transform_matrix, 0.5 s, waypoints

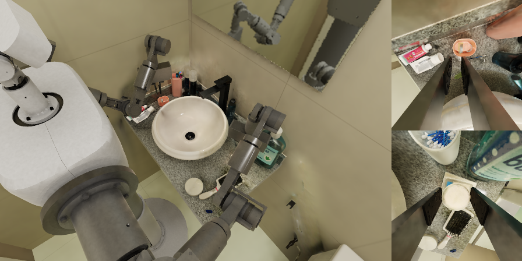R 570 -139 108, 13 6 -99, 37 -93 -1, 45. L 448 420 129, 2 6 -100, 95 -31 0, 14. Camera 71 -413 955, 37 47 -80, 79 -61 0
right matrix: 0.919 0.371 0.133 0.570 0.365 -0.929 0.062 -0.139 0.147 -0.008 -0.989 0.108; gripper: 0.045
left matrix: 0.309 0.951 0.021 0.448 0.949 -0.310 0.065 0.420 0.068 0.000 -0.998 0.129; gripper: 0.014

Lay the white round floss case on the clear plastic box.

right matrix: 0.914 0.386 0.128 0.571 0.382 -0.923 0.055 -0.139 0.139 -0.001 -0.990 0.088; gripper: 0.038
left matrix: 0.310 0.950 0.018 0.447 0.948 -0.311 0.066 0.421 0.068 -0.003 -0.998 0.127
